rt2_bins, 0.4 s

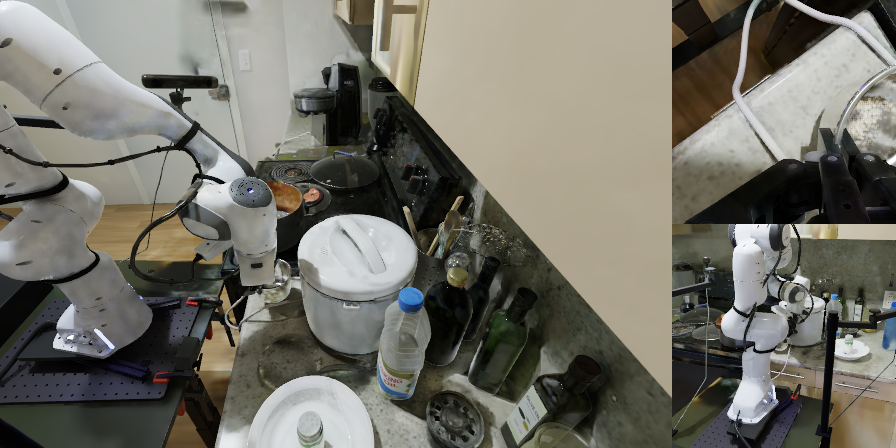R 374 22 40, -14 24 -96, 55 82 12, 4. Camera 556 -519 639, 2 80 -59, 100 -2 0

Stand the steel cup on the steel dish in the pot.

0 122 147 204 128 128 124 255
